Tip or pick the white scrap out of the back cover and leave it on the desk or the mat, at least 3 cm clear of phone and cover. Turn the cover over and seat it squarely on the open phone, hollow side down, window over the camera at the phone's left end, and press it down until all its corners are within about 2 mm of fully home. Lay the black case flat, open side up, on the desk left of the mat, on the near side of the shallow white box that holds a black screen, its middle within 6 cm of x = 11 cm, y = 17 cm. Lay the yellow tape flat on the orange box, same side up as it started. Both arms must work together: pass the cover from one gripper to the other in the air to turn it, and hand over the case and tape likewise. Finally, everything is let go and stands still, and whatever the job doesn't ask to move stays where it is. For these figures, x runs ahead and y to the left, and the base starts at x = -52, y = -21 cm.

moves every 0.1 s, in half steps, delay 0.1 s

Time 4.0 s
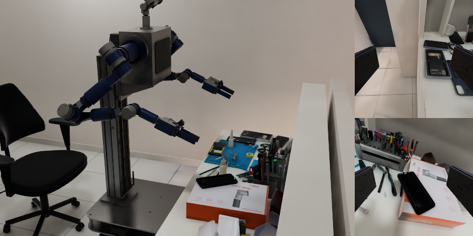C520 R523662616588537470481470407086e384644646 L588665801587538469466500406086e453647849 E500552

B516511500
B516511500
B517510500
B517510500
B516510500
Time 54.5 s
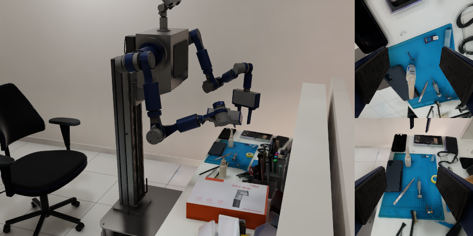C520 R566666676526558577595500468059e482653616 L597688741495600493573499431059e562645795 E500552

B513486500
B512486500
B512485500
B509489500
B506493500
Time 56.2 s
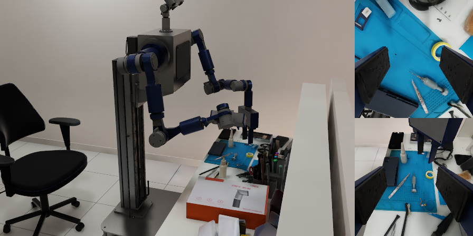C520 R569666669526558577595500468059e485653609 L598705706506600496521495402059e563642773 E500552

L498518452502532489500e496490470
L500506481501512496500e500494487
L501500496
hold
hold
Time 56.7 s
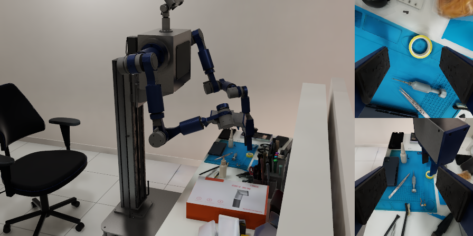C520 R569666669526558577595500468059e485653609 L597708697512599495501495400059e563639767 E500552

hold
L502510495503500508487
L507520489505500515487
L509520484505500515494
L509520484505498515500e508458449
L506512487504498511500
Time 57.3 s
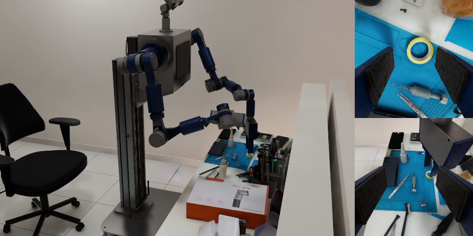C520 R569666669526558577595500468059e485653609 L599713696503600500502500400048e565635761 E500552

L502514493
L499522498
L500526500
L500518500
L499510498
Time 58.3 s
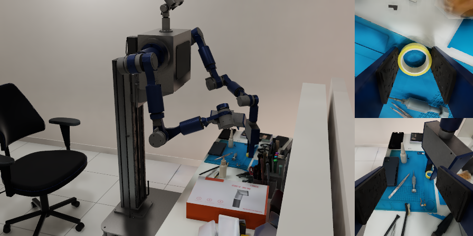C520 R569666669526558577595500468059e485653609 L599719695499600501502501400036e565631756 E500552

L500500500500500500493
L500500500500500500494
L493458498500500500504
L486416496
L490444497
L498486501
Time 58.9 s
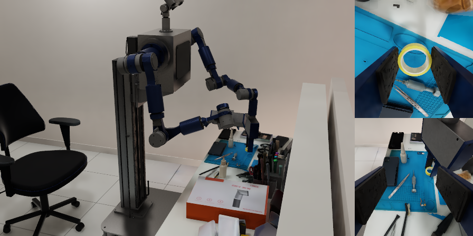C520 R569666669526558577595500468059e485653609 L598709694499600500501500400036e565631757 E500552

hold
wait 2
L501496496497500499500e502504506
L500486483491502499500e505506515
L496470470482506498500e513506525
L489454462476512498500e519508536
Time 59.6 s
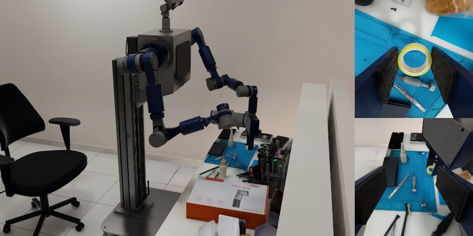C520 R569666669526558577595500468059e485653609 L598705692500600496500496400036e567632759 E500552

L477444457473516501500e521508542
L460436459471520502500e524506545
L444432466471522502500e523506549
L429436478474524505500e523504549
L420442489479524507500e520500546
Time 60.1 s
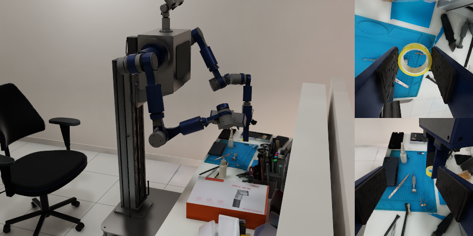C520 R569666669526558577595500468059e485653609 L587689681496595470483470406036e572634770 E500552

L423450499483522506500e518500540
L438462504487518505500e511500532
L462478507493512504500e507502521
L486492503e503500509
hold
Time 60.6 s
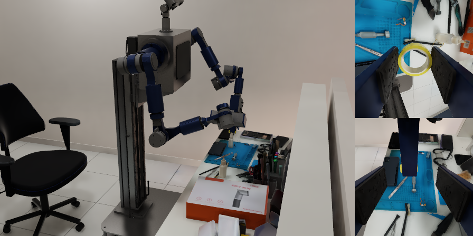C520 R569666669526558577595500468059e485653609 L572679681486591461471458414036e575634778 E500552

hold
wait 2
R507514519500498500500e506500511
R519544561503496503500e513500538
R522566596504492507500e520500557
R512556585502492506500e518498547
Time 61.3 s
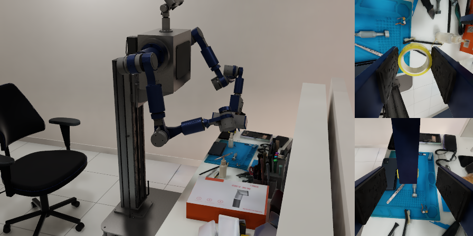C520 R571672677524557579595502470059e486653613 L572679681486591461471458414036e575633778 E500552

R503524539e507500521
R501504508
hold
hold
hold
R499502498498500501485
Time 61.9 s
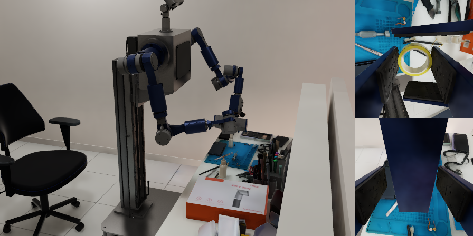C520 R572677685520557580596504473059e488653618 L572679681486591461471458414036e575633778 E500552

R500502500498500501485
R502500499498500501479
R500500500500500500483
R500500500499500498492
R500502500497500499494
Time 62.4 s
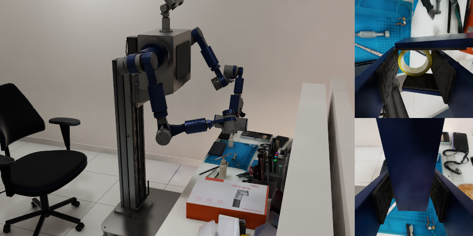C520 R573677685521558579596503472036e489653618 L572679681486591461471458414036e575633778 E500552

R500500500500500500494
R500500500500500500494
R500502500500500500504
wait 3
L500500500498500501518
L500498500498500501518
L505460521500500500508e486512496
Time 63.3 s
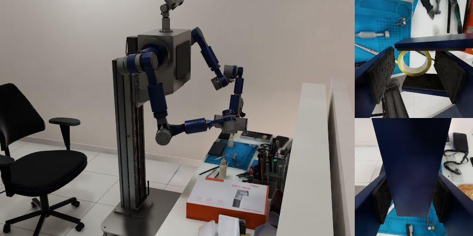C520 R573677685521558579596503473035e488653618 L572679681486591460471458414049e576633779 E500552

L512424540e492506496
L514428561
L517442579
L514466559
L508486529e495508510
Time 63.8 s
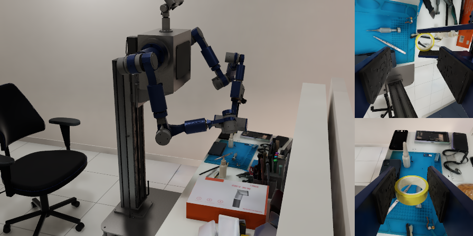C520 R573678685521558579596503472035e488653618 L575664695486591460471458414053e576634783 E500552

L503494516e489512499
L503494514
L505494513
L504494511
L501494510
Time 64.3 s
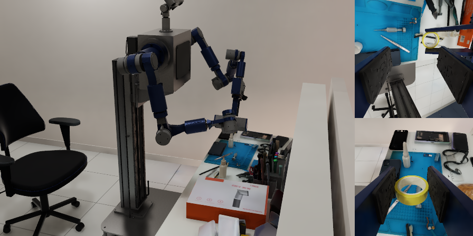C520 R573678685521558579596503473035e488653618 L576662699486591460471458414053e576635785 E500552

L501496510
L501496510
L503496508e494506500
L503496508e493506498
L501496508
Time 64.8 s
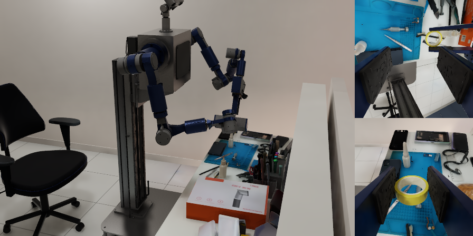C520 R573678685521558579596503473035e488653618 L577661702486591461471458414053e576635786 E500552

L501496508
L503496508
L503498508
L501496508
L501496510
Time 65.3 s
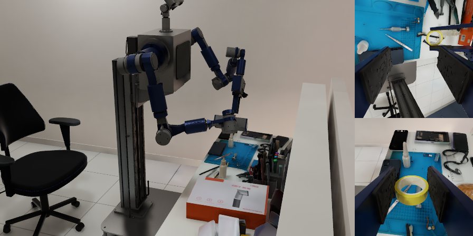C520 R573678685521558579596503473035e488653618 L577660703486591460471458414053e576635787 E500552

L503496509
L501498504
hold
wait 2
R501496502502500499500e499500503
R505484509511502494500e492504507
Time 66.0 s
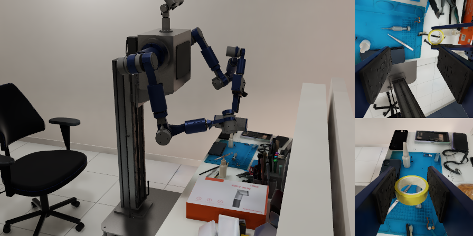C520 R573677685521558579596503472035e488653619 L577659704486591460471458414053e576635788 E500552

R512468517521506488500e479510518
R517454519531510485500e467514528
R525442512538518481500e459516535
R534434495543526477500e447516542
R540432467545534476500e440516548
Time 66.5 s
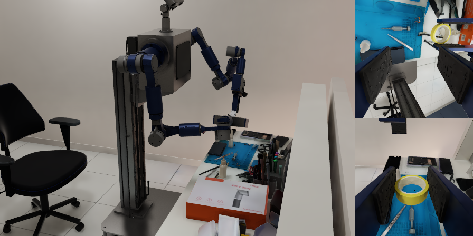C520 R577668688533537587594498465035e482655623 L577659705486591460471458414053e576635788 E500552

R545438434543546477500e433512552
R543452397539556478500e426508555
R532476358536564481500e423502558
R514504326530572488500e421496559
R489534301524576496500e421490559
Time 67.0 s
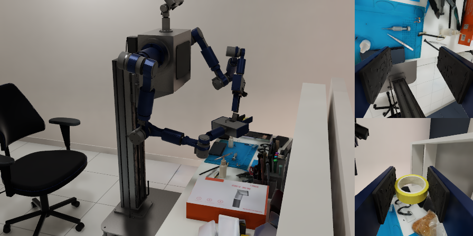C520 R588654661577492563563499422035e462658638 L577659705486591460471458414053e576635788 E500552

R456562287516578503500e423484558
R423584281510578511500e425478558
R391598288506576519500e430472554
R366602305501572523500e435470550
R347600331500564525500e441468544
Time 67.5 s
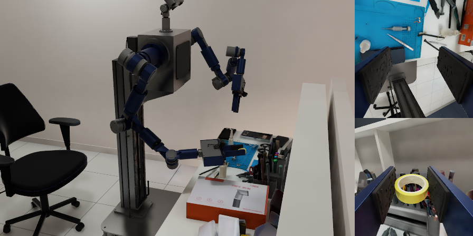C520 R570673605600495496497509400035e443653653 L577659705486591460471458414053e576635788 E500552

R339592358498556526500e450468538
R347576386498546526500e459472533
R367560414499536522500e469476526
R398542442498526518500e477482519
R441524470499516511500e487488511
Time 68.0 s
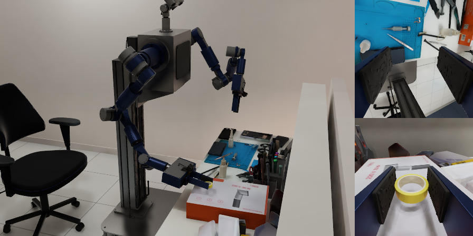C520 R532693574588515454453501411035e432646661 L577659705486591460471458414053e576635788 E500552

R478508491499506503500e495496504
R496500499
hold
hold
hold
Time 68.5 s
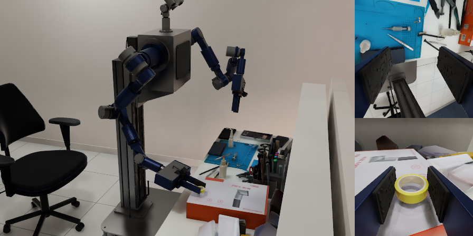C520 R527695571585517450449499414035e430645663 L577659705486591460471458414053e576635788 E500552

R500504500
R500508500
R500508500
R500508500
R500506500
R500504500
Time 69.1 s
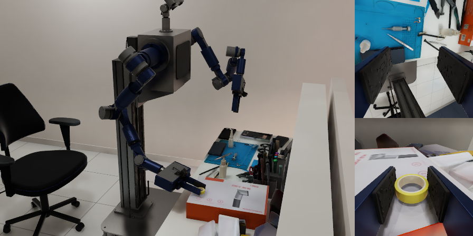C520 R527697571585517450449499414035e431645662 L577659705486591460471458414053e576635788 E500552

R500506500
R500508500
R500506500
R500506500
R500506500
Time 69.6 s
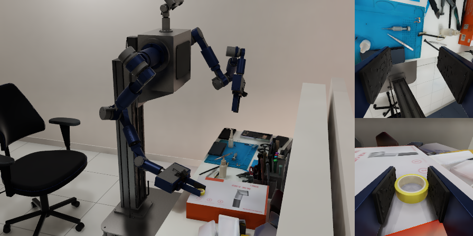C520 R527698571585517450449499414035e431646662 L577659705486591460471458414053e576635788 E500552

R500508500
R500508500
R500500500
R500500500
hold
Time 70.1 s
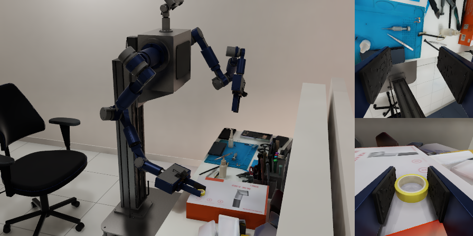C520 R527699571585516450449499414035e432646662 L577659705486591460471458414053e576635788 E500552

hold
R500500500500500500527
R500498500500500500527
R486468509500500500535
R472436518500500500524
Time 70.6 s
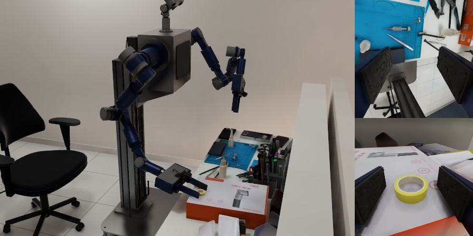C520 R526697571585517449449499414070e431645663 L577659705486591460471458414053e576635788 E500552

R456432526500500500508
R447442531
R445444531
R445442531
R468468517
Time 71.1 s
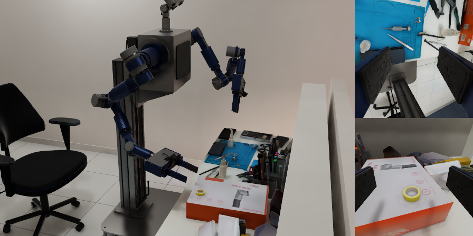C520 R515681578585517450449499414086e421634671 L577659705486591460471458414053e576635788 E500552

R491492505
hold
hold
hold
hold
